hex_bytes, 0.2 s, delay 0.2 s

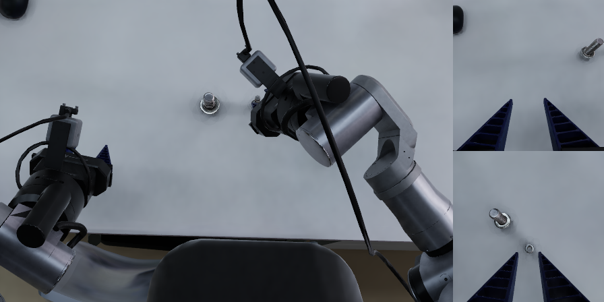R 61 1052 290, -40 84 37, 68 0 73, 32. L -226 1018 199, 14 75 65, 98 0 -20, 48. Camera 1137, 0 98 18, 100 0 0

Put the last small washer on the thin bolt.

74B7F96D8800800800B18800800800800800800875
